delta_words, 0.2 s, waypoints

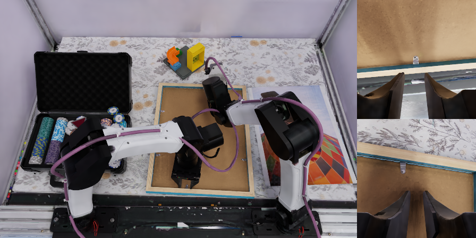R 129 894 631, 6 52 85, 98 -20 5, 21. L 4 868 290, 1 100 -2, 98 -1 -18, 29. Camera 929, -2 86 51, 100 2 0

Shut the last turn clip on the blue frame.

R left 12 up 31 away 4 tipaway 4 ccw 1 tipleft 3 open 11 L right 5 up 14 tipaway 1 tipright 2 open 1
